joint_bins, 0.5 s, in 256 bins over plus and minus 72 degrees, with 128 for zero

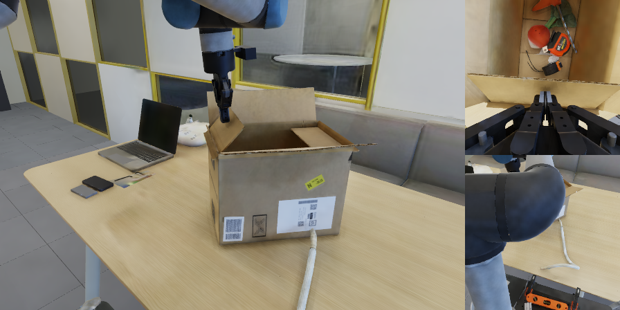R joints -159 -67 77 -102 -94 53, 574 349 325, 7 -5 -100, -52 -85 1, 1. Camera 42 -190 538, 66 64 -39, 69 -72 0

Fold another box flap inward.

127 130 132 122 128 127 0
